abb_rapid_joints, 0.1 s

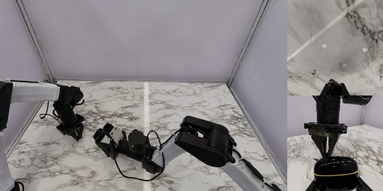R joints 65 141 73 64 0 -1, 261 158 69, 42 90 -7, 91 -42 3, 52. L joints -17 110 71 -57 12 -68, 293 275 29, -14 -16 -98, 79 -62 -1, 17. Camera -158 -6 673, 75 -1 -66, 0 -100 2
T_ROB_R: MoveAbsJ [65.4,141.1,73.4,63.5,0.0,-1.1], vmax, fine, tool0;
T_ROB_R: g_MoveTo 52.2;
T_ROB_L: MoveAbsJ [-16.9,110.2,71.3,-56.9,11.8,-68.2], vmax, fine, tool0;
T_ROB_L: g_MoveTo 17.1;

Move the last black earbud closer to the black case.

T_ROB_R: g_MoveTo 40.8;
T_ROB_L: MoveAbsJ [-16.7,111.4,69.8,-54.4,12.1,-68.2], vmax, fine, tool0;
T_ROB_L: g_MoveTo 15.5;
